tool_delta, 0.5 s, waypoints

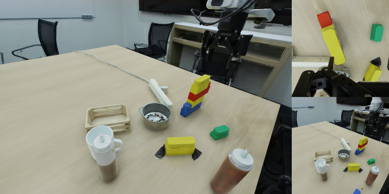R 272 173 476, -2 99 -10, 37 -8 -93, 88. Camera 420, 2 57 82, 100 -4 0

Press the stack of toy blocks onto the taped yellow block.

R491452537508509461500
